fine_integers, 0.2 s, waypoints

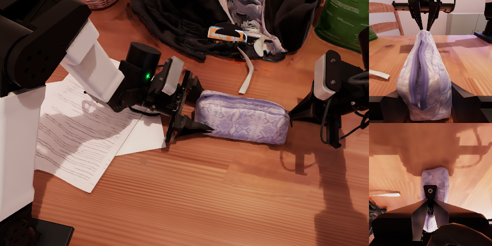R 324 -124 74, 0 61 -79, -100 -1 0, 9. L 313 28 29, -3 -97 -26, -100 3 0, 55. Camera -47 12 625, 49 11 -87, 21 -98 0
32393,-12448,7423,-18543,18349,6240,870,31294,2845,2946,13735,-14127,10581,5469

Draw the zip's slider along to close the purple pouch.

32309,-11561,8879,-19125,19210,5505,394,31417,2962,2806,13886,-14078,10516,1408
